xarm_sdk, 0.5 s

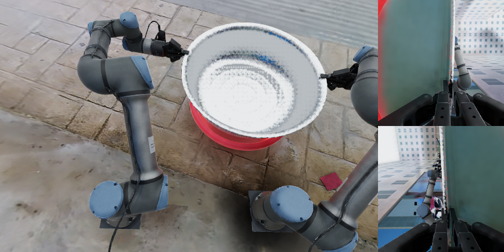R 559 -576 411, 20 98 0, 0 0 -100, 7. L 690 58 410, -20 -98 0, 1 0 100, 7. Camera -116 46 1137, 48 -1 -88, 2 -100 2
right.set_servo_cartesian([558.7, -575.6, 410.7, -90.0, -0.1, -11.7])
right.set_gripper_position(69)
left.set_servo_cartesian([689.5, 57.7, 410.4, 89.8, 0.4, -11.8])
left.set_gripper_position(68)

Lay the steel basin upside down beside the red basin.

right.set_servo_cartesian([540.6, -510.7, 456.1, -89.9, 15.2, -11.6])
right.set_gripper_position(0)
left.set_servo_cartesian([672.2, 122.9, 454.1, 89.7, 15.4, -11.8])
left.set_gripper_position(0)
